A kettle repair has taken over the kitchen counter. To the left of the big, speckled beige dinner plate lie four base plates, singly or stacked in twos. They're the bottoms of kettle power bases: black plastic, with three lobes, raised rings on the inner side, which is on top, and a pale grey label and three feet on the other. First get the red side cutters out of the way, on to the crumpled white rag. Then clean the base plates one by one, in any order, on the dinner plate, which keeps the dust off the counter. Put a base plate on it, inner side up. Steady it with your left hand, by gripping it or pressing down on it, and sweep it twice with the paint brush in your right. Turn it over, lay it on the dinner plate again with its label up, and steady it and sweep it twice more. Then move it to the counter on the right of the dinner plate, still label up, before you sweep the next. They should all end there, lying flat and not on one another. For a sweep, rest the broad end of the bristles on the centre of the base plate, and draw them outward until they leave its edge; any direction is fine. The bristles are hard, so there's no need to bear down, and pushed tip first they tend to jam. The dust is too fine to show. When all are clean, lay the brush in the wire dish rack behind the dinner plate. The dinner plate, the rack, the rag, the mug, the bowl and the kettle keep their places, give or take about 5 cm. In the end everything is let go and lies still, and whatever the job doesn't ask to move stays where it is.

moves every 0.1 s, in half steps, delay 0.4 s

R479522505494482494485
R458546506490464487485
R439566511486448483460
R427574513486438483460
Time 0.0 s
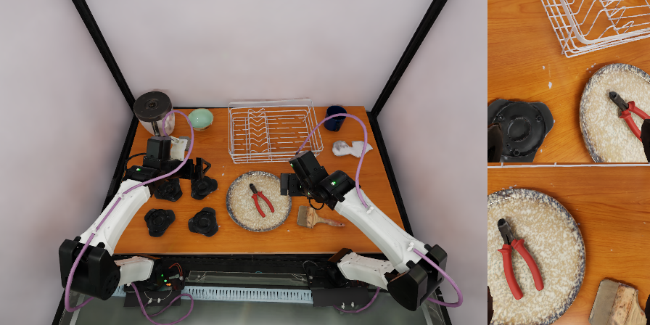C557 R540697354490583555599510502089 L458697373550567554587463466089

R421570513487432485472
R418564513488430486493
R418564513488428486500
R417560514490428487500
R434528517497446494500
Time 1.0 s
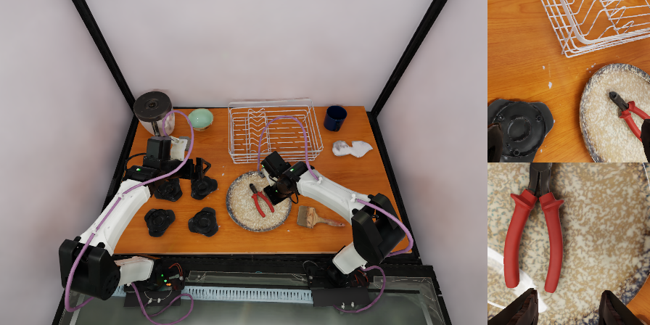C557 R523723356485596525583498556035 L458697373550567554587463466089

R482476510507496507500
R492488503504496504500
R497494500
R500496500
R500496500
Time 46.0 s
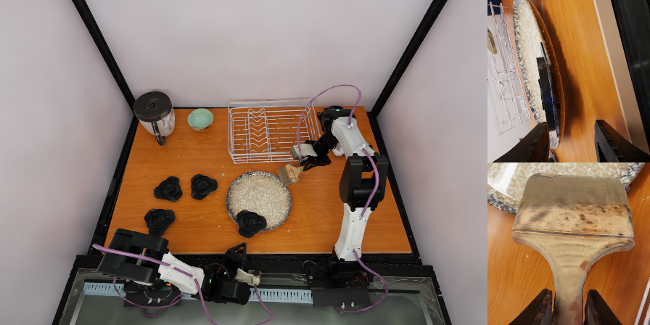C557 R551717382457589487473501596018 L495735314542544579477590463028

L509480505504494493500
L504488501
hold
hold
L497504500
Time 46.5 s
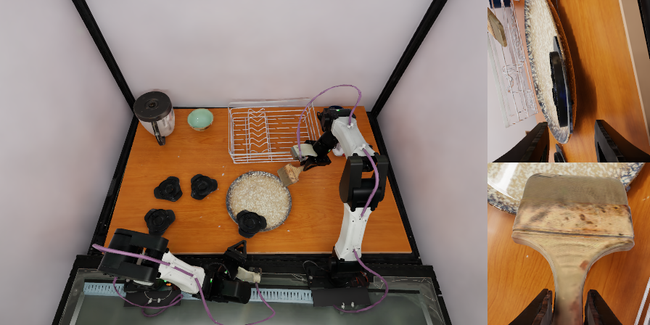C557 R551717382457589487473501596018 L496731316540539583481592466028

hold
hold
hold
L499510507499496501500
L500516517499492501500
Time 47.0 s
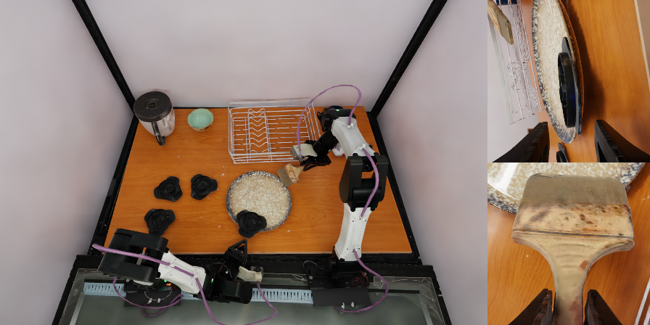C557 R551717382457589487473501596018 L496731316540538583483593466028

L500520525499488501500
L502528527497486503500
L506526528497486503500
L512524531499486501500
L510520527499488501500
L509520520499490501500
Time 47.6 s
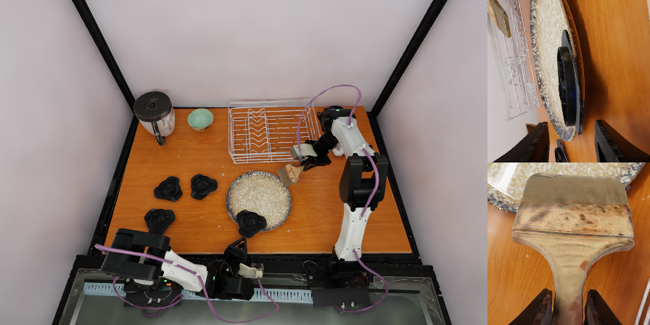C557 R551717382457589487473501596018 L495732320535538585485592465028

L506516511499494501485
L506516506499496501485
L503518508500496503489
L502518510
L503516511499496504500
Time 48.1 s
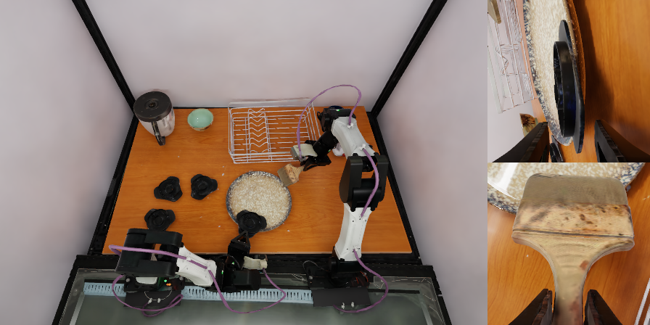C557 R551717382457589487473501596018 L497734325528539588488592463023

L506512508
L507510504
L504514501
L500516500499500504488
L501516499500500503488
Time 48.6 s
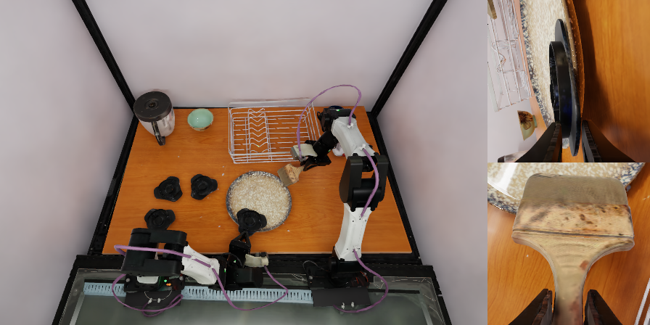C557 R551717382457589487473501596018 L497735327526539588489592463012

L501514499
L501514499
L501514496
L501512496494504500500
L503482500496510501499
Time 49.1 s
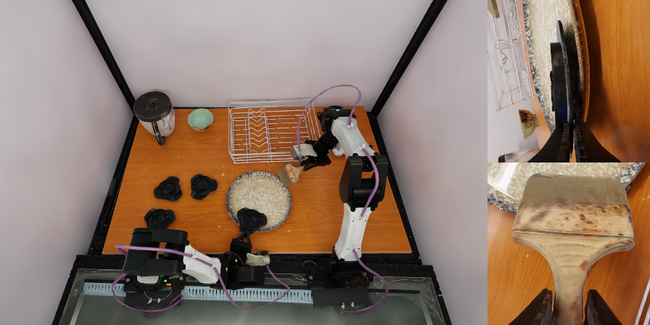C557 R551717382457589487473501596018 L497735327524538589489593464002

L503452506499518501499
L505442530494530503499
L508440552492542503499
L515450570493550504499
L525458572497558506499
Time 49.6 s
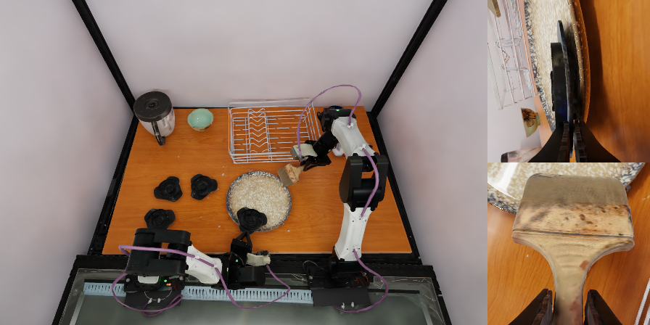C557 R551717382457589487473501596018 L498734328525538589487592464002

L535460562503566503499
L538458553506572497499
L538454547511574491499
L536452543515574487499
L538450539520574485499
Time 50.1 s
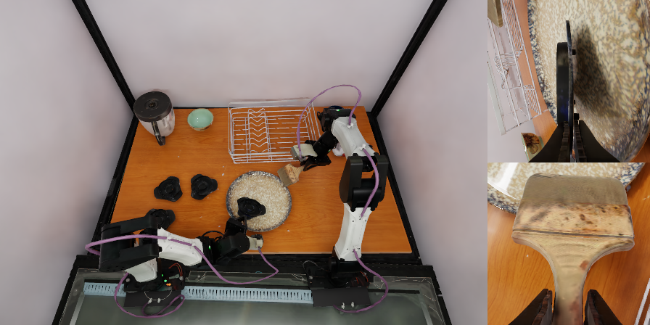C557 R551717382457589487473501596018 L496730343540548578476588458002

L537452536524576484499
L537462516521560487499
L540458499518544487499
L544446486520532485499
L538446489518522487499
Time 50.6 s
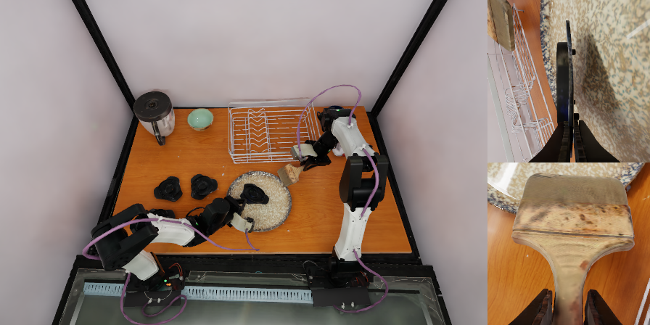C557 R551717382457589487473501596018 L497728356563547561467588466002

L530450495518514487499
L525452500517510488499
L523456502514508488499
L514466503511504491499
L506476503507502496499
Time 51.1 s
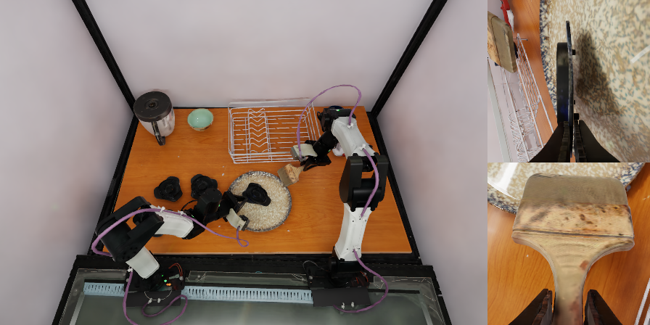C557 R551717382457589487473501596018 L499728356573546551463589473002

L500488500
L497494500
hold
hold
L497504500
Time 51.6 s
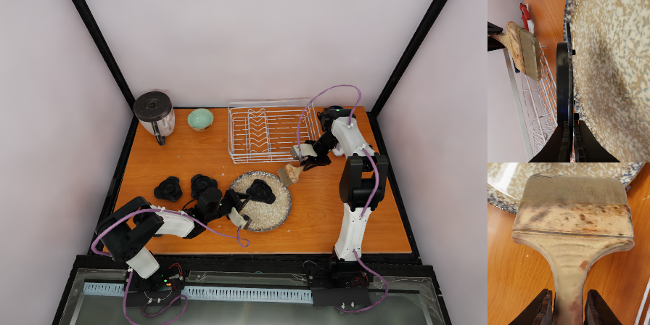C557 R551717382457589487473501596018 L502723357577539551466592480002

L497506500
L497506500
L497506500
L497506500
L497506500
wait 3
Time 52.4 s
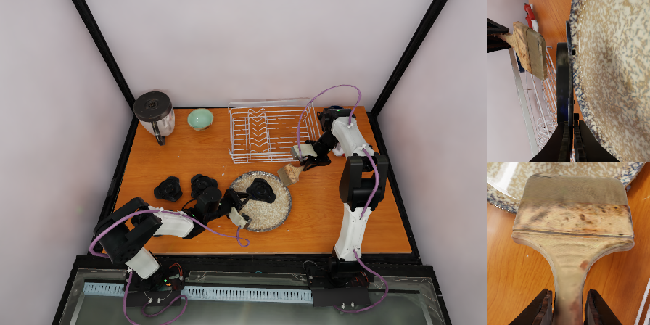C557 R551717382457589487473501596018 L502722357577538551467592481002

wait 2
L500520500497498500508
L500540500494498503500
L494562497489498509500
L490580493486498514500
L487576490486498514500
L483570489488498513500
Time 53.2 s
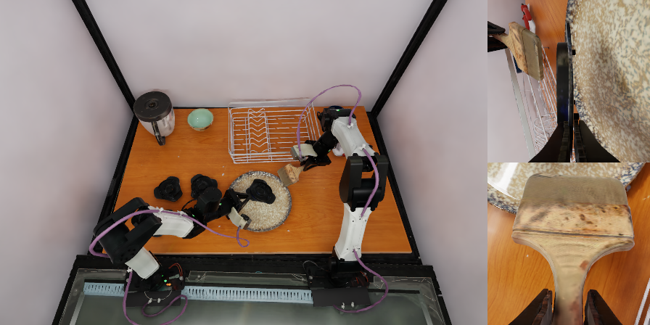C557 R551717382457589487473501596018 L502723357576539551466592480002

L481562488489498512500
L478568485488498513500
L477572481486500514500
L474574478485500516500
L473572476483500517500
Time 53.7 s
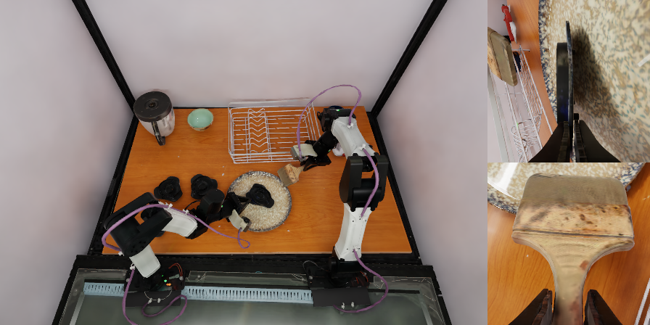C557 R551717382457589487473501596018 L502731356575544549462590476002

L474572475483500517500
L473572474482500519500
L473572474482500519500
L473572474482500519500
L473572474482500519500
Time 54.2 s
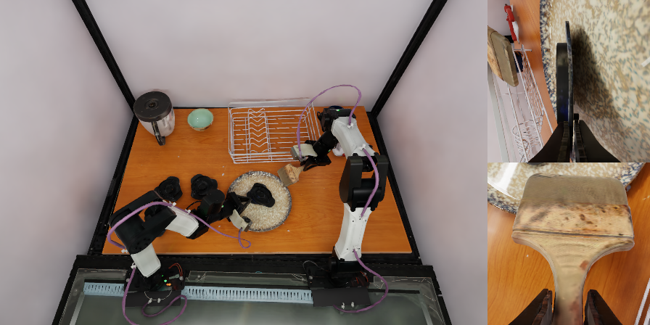C557 R551717382457589487473501596018 L502731357575543550463590477002

L473568474483500517500
L476560476485500516508
L480546481488500513500
L487532488489500509508
L491520492492500506500
L493514493494500506500
L496510496
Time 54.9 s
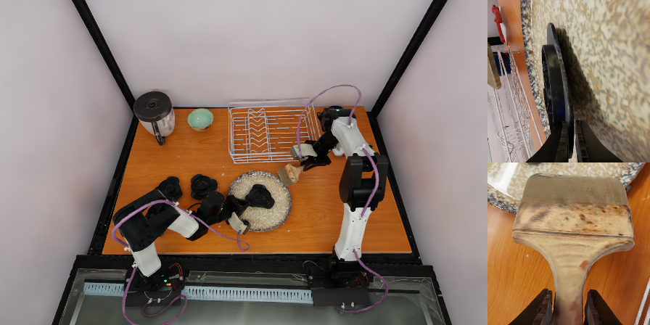C557 R551717382457589487473501596018 L500737355573548548460588474004

L496508496497500503508
L497504497
hold
L501496501
L504492504
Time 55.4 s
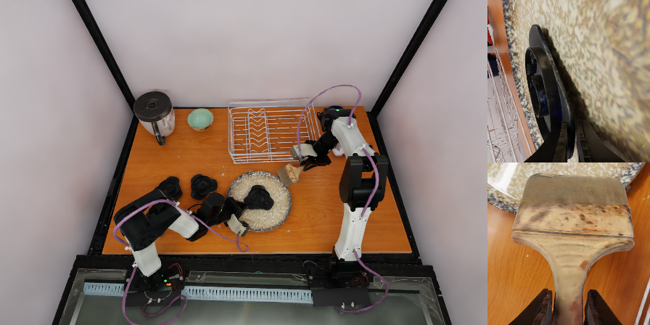C557 R551717382457589487473501596018 L499739354572551547457586472006

L504490504
L504490504
L506490503
L504492504
L504492504
L503494503
L503494503
R464508488500490500490 L503494503
R427518475500478500490 L503494503
R393526464500470500490 L503494503
R376526461503464500490 L503494503
R405516475506474500490 L503494503
R439510488506484500490 L503494503
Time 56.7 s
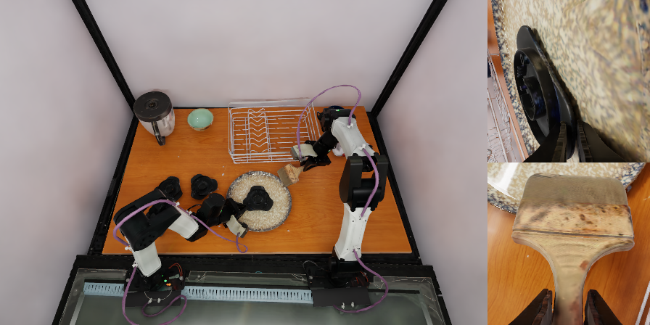C557 R549718381457589485471503596018 L498741353571553546456585470006

R469508498506494500490 L503494503
R480508500504496501490 L503494503
R486508500 L503494503
R487504502 L503494503
R487502502 L501494504
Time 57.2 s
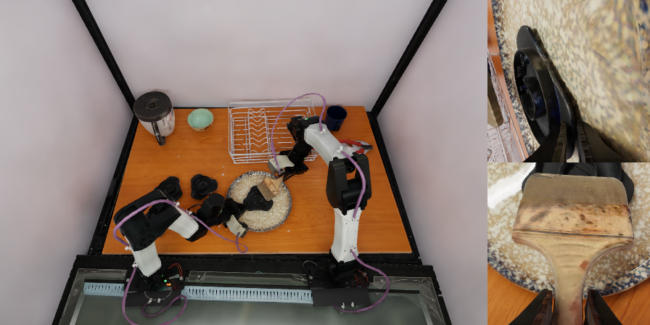C557 R531722374461589476452503588018 L498741353571553546456585470006

R489500500 L503494503
R492500500 L503494503
R492500500 L503494503
R493500502 L503496503
R494498503 L503496503
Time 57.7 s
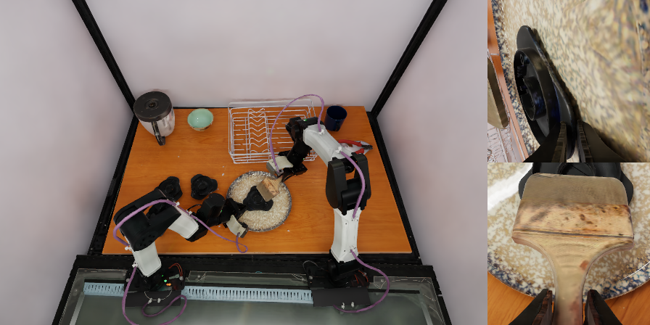C557 R530723374461589477452502587018 L498741353571553546456585470006

R496498501 L503496503
L501496504
L503496503
L503496503
L503496503
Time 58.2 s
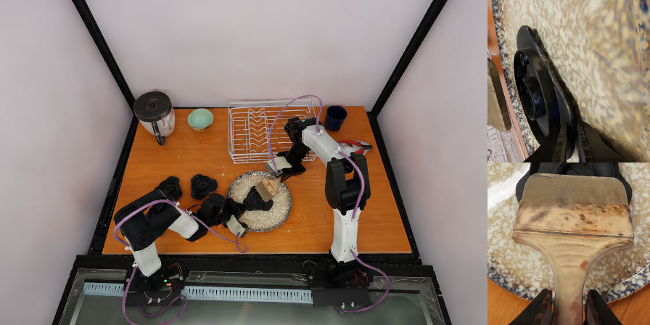C557 R529723374461589477451502587018 L498741353571553546456585470006

L501496504
L503496503
R487510490500494500490 L501496501
R474522484499486501490 L501496501
R477532483499488501490 L500496503
R486536489501492501490 L501496501
R499532499 L501496501
R501520504 L501496501
R504512510 L501496501
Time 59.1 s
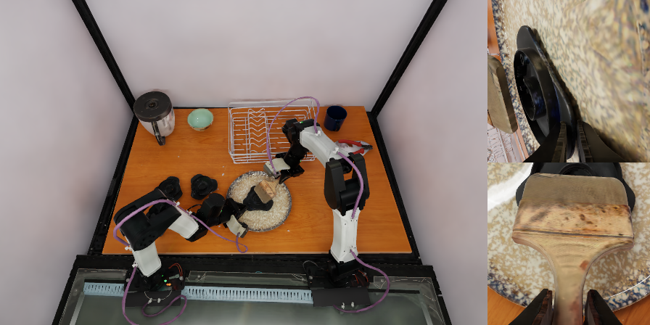C557 R526725371462589475448502586018 L498741353571553546456585470006

R506512508 L501496501
R523512517503504497490 L501496501
R540510525503508497490 L501496501
R556512531503514497490 L501496501
R567512534501518496490 L501496501
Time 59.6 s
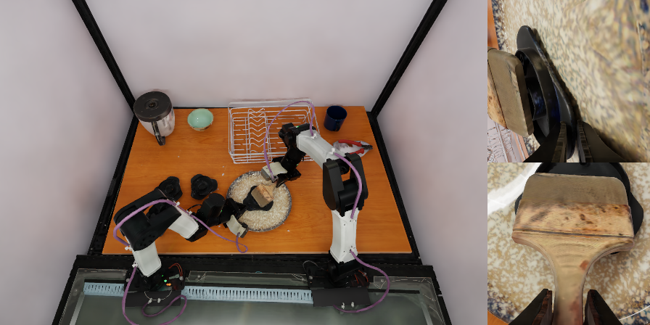C557 R525727370461588474448502585018 L499741353571553546456585470006

R571512533501518496490 L501496501
R568510530501518496490 L501496501
R564508526500516497490
R564506523500516497490
R544472518499510499490
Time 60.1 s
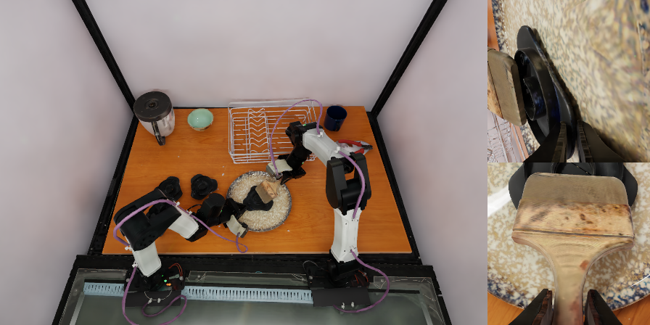C557 R532728375459589479456501590018 L499741353571553546456585470006

R523440514
R482446496499490499490
R449466478499478499490
R427498455494470497490
R441504460494476497490
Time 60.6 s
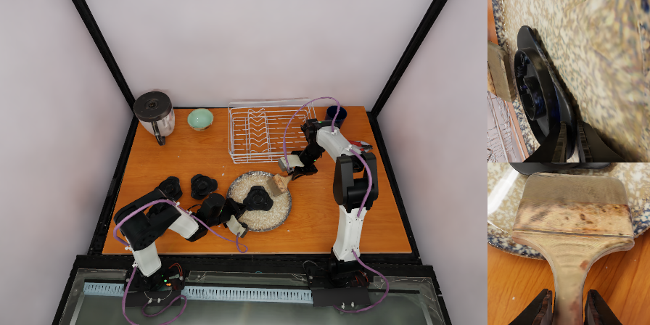C557 R542726379458589484466501594018 L499741353571553546456585470006

R448516461496478499490
R453526463496480499490
R464524471496484499490
R476528485500488500490
R491536495503494500490
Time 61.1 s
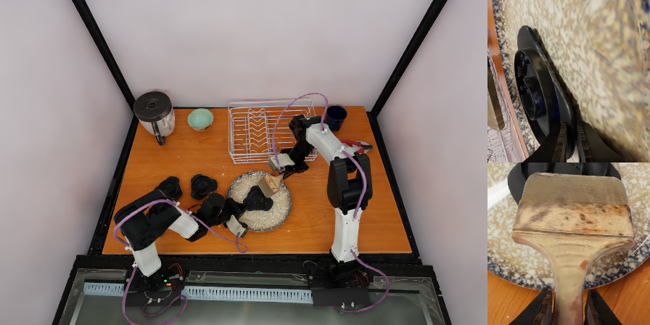C557 R530722375460589479453500588018 L499741353571553546456585470006

R506534500
R506522503
R507512510
R510512510
R526510519503504497490
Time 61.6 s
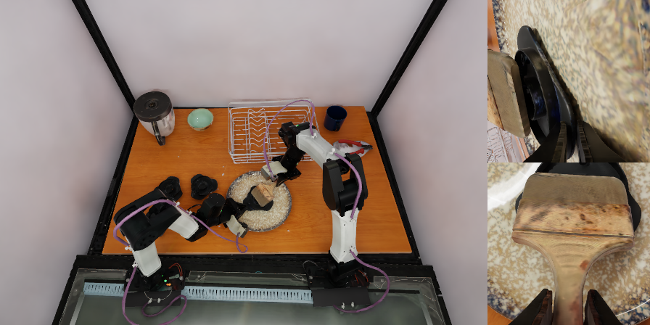C557 R525728370461588474448502585018 L499741353571553546456585470006

R543510527503510497490
R554512533501514496490
R566512536501518496490
R567512531500518494490
R566510527499518496490
R563508524497518497490
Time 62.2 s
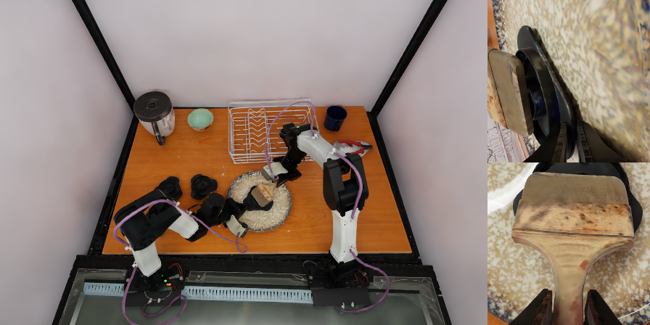C557 R527728372459588476450501587018 L499741353571553546456585470006

R563506521497518497490
R560488521499516499490
R557472522497516500490
R554454522497516500490
R556442523497516500490
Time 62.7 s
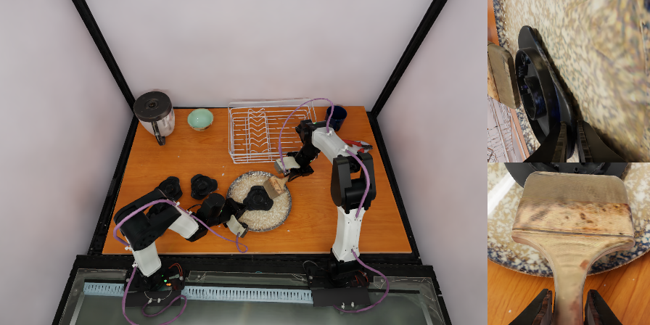C557 R540728378458589483462500593018 L499741353571553546456585470006

R538456512496510501490
R523474500493506502490
R508490491492500500490
R504494493492500500490
R501494496
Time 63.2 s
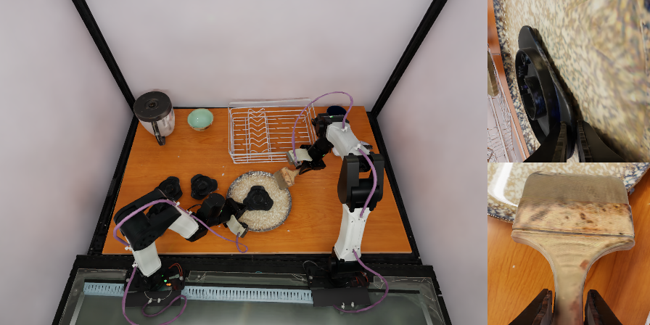C557 R550722384457590490473498596018 L499741353571553546456585470006

R501494499
hold
R503504497
R501508496
R500508497
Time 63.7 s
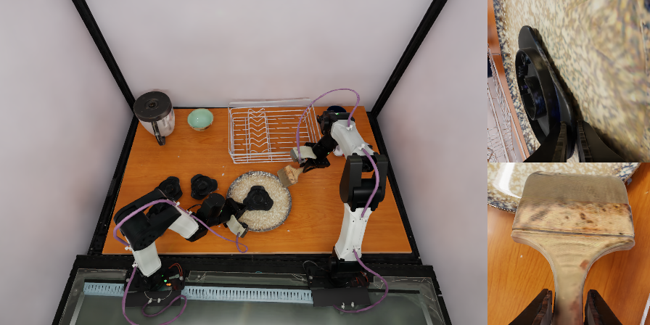C557 R552720383457589489475500597018 L499741353571553546456585470006

hold
hold
hold
hold
L504470504504500493490
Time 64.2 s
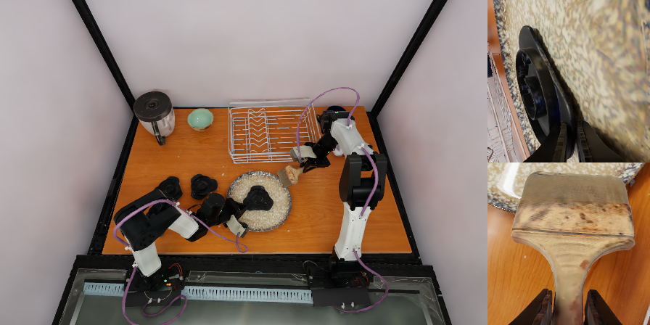C557 R552721382457589486474502597018 L499740353571553546456585470006

L509438508512500487495
L512404511519500480500
L513388510524500476500
L507380507525500474500
L503376503525500474500
L501414501482488458497
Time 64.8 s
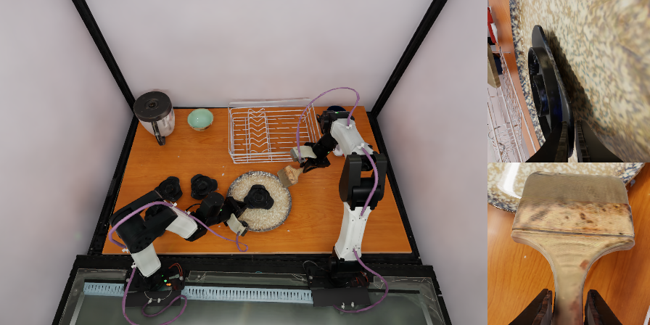C557 R552721382457589486474502597018 L500732355574546549461589475004

L500456500437478442497
L500498500397470428497
L501512499377468420497
L501512499370466416497
L500512500365464412497
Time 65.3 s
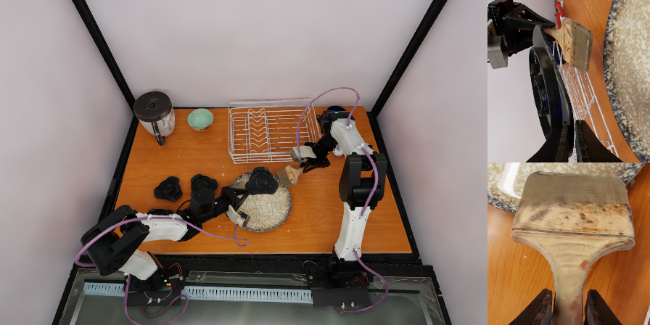C557 R552721382457589486474502597018 L501710356580525555484596479004

L500512500364464411497
L500512500362464409497
L500512500362464409497
L500512500362464409497
L500514500362464409497
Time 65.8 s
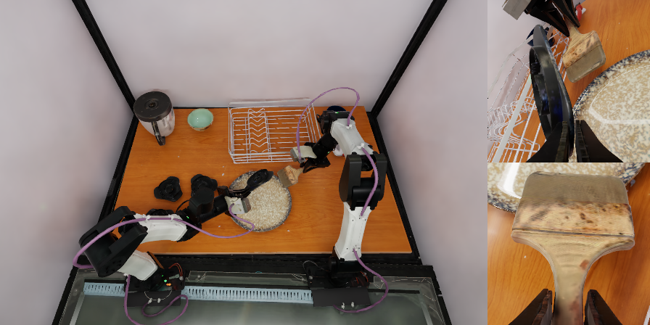C557 R552721382457589486474502597018 L501710356581524554535553423004

L500514500362464409497
L500514500362464409497
L500514500364464411497
L500514500364464411497
L500514500364464411497
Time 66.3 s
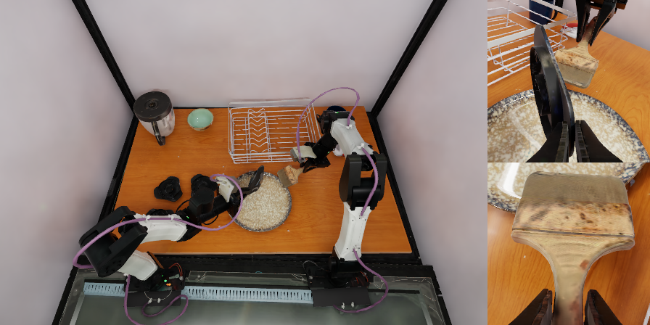C557 R552721383457589486474502597018 L501710356581523554559462429004

L500514500400474434497
L501514499436484460497
L501514499467492482497
L501514499484498493497
L500514500493500499497
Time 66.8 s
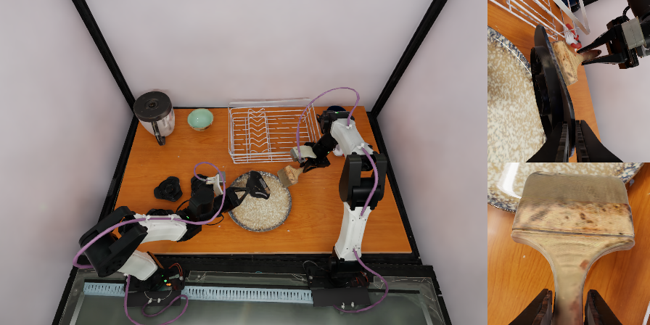C557 R552721383457589487474502597018 L501710355580523555530405495004

L500516500
L501514499
L501514499
L501508499
hold
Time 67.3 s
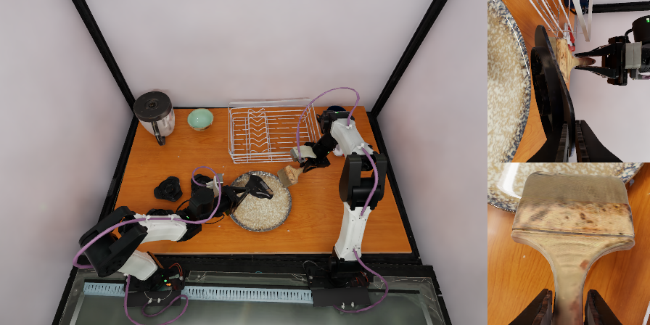C557 R552721383457589487474502597018 L501710355580523555521403510004

hold
hold
hold
hold
hold
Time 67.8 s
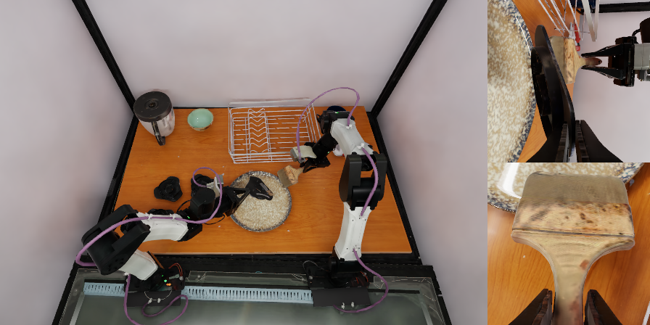C557 R552721383457589487474502597018 L501712355580525555522403511004

hold
L499504499
L499504499
L499504499
L501528501490500507508
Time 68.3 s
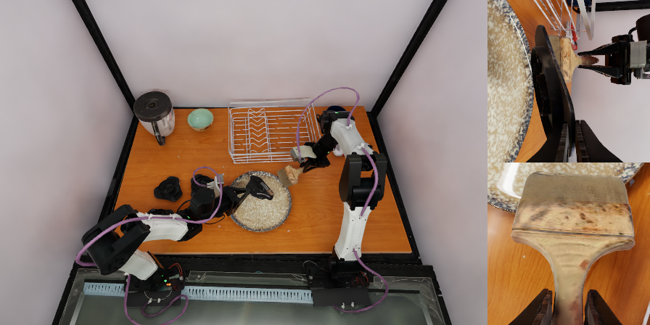C557 R552721383457589487474502597018 L502712355580523555522403509004

L507552504485500513500
L506584503478500520500
L504602501475498523500
L499592499479498522500
L497576497482498519500
L494556497486498514500
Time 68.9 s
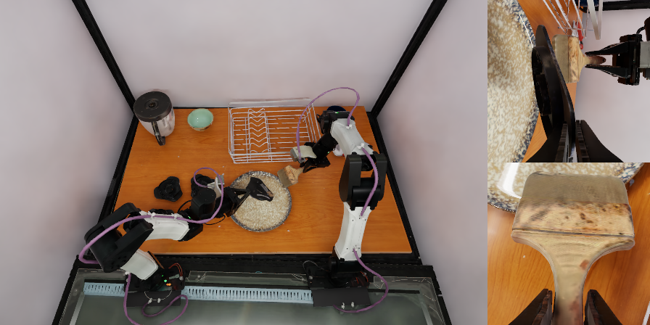C557 R552721383457589487474502597018 L502718355579530553527405514004

L493548496488498513500
L490550493488498513500
L489552492486498514500
L487548490486498514500
L486546489486498514500
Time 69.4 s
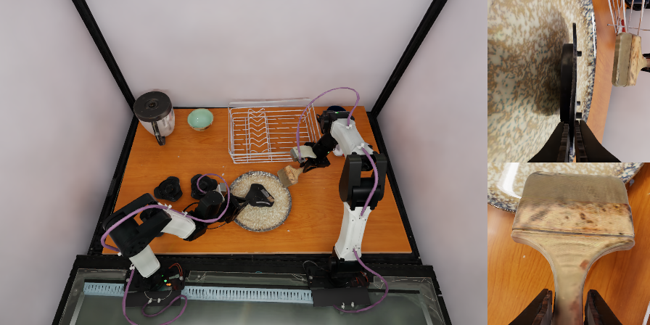C557 R552721383457589487474502597018 L501732354576542550536409523003

L487542490488498513500
L487540490488498513500
L487538490488498513500
L487536490488498513500
L487536490488498513500
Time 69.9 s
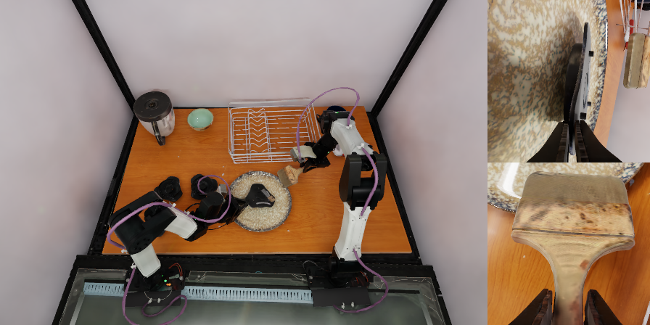C557 R552721383457589487474502597018 L500735354575544549537410524003

L487536490489498512500
L488536489489498512500
L487534490489498512500
L489528492490498510500
L490522493490500507500
L493516493492500506500
L496510496494500503500
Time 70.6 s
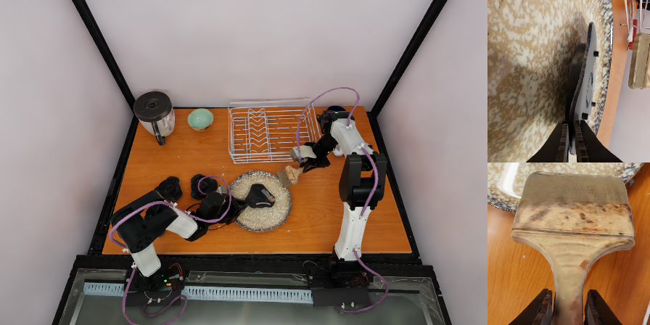C557 R552721383457589487474502597018 L500737354574546549538411525004

L499504499499498501508
hold
hold
hold
L500496503
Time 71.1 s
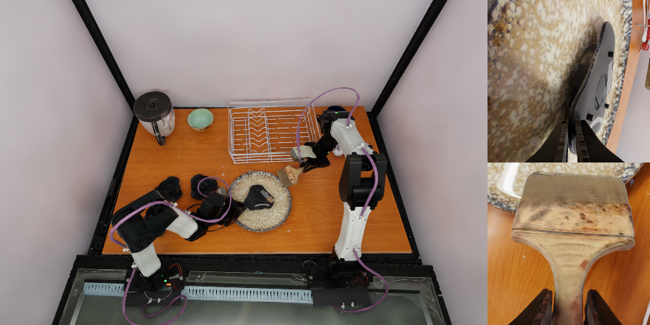C557 R552721383457589487474502597018 L499739352572550547542414528004

L500494503
L500494503
L500494503
L500496503
L500496503
L500494503501500499514
L500494503501500499512
L503494503503500497508
L504494501
